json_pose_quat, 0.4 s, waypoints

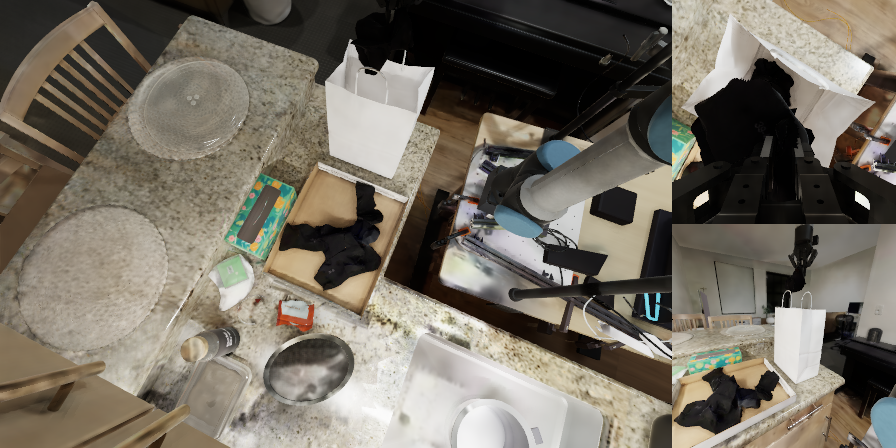R 490 27 380, 0 0 -100, -86 -51 0, 11. Camera 374 564 827, 11 -24 -96, -91 -41 0
{"arm": {"position": [0.490, 0.027, 0.380], "rotation": [0.000, 0.868, -0.497, 0.000], "gripper": 0.011}}

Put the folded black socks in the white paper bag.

{"arm": {"position": [0.490, 0.028, 0.211], "rotation": [0.001, 0.868, -0.496, 0.001], "gripper": 0.000}}
